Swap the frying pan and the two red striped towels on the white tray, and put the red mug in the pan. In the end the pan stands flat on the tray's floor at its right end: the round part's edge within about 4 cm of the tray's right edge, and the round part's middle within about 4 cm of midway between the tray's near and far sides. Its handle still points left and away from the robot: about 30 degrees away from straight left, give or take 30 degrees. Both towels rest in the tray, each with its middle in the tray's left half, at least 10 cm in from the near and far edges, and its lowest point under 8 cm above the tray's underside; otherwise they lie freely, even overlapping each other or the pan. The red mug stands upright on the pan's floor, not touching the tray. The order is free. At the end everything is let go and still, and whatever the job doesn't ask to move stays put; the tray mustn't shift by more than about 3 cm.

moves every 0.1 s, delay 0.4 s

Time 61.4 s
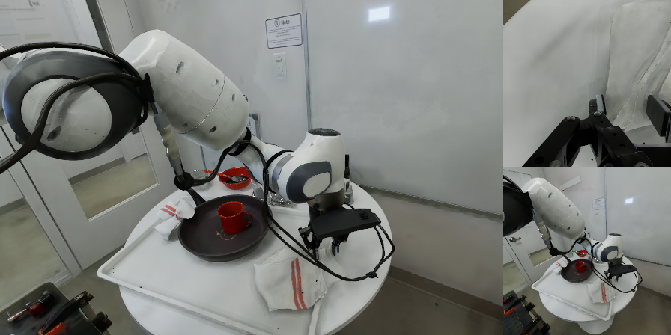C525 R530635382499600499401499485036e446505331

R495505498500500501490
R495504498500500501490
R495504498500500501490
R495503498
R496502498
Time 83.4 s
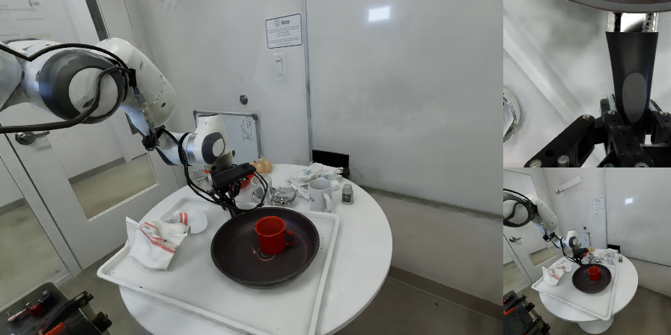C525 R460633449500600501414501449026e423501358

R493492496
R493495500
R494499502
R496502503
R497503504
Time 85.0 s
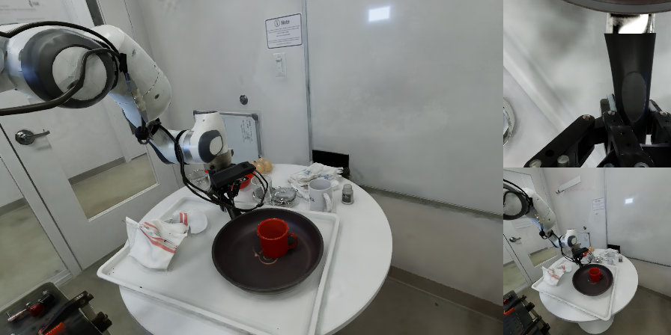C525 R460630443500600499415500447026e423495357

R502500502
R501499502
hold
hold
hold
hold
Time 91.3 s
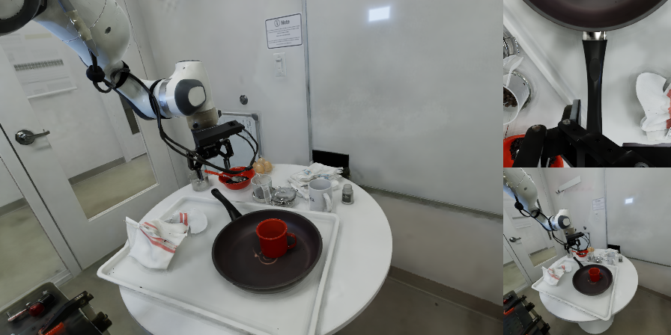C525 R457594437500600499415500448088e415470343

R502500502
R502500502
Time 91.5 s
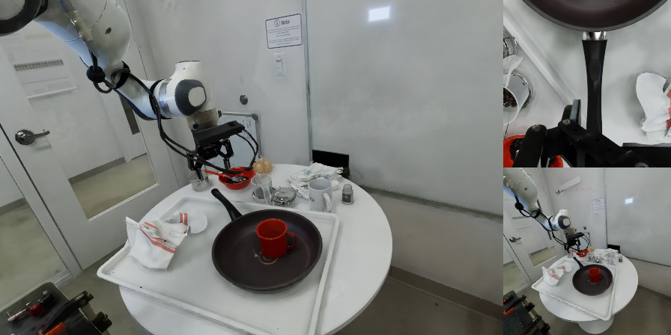C525 R457594437500600499415500448088e415471343

done
